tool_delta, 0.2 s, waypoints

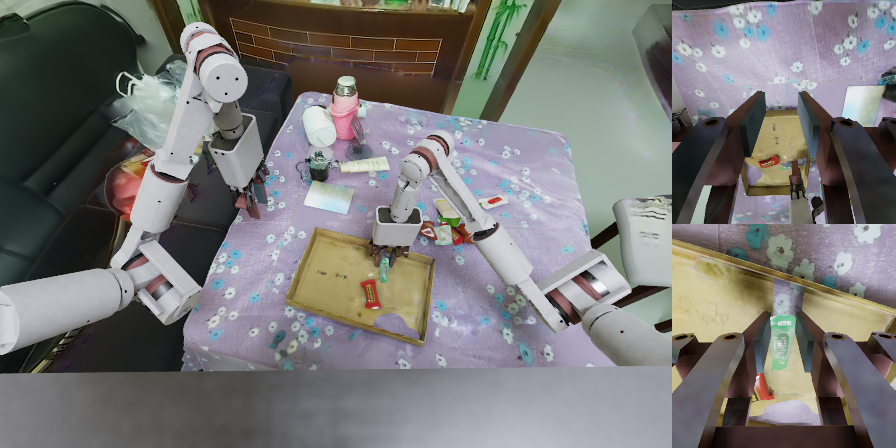R 127 687 343, 0 100 0, 100 0 -2, 22. L -149 518 379, 1 100 1, 28 -1 96, 30. Base. Head 0 57. Camera 716, 1 84 54, 100 -1 0

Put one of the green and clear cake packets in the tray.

R500500500500500500498 L500500500500500500501 B500500500
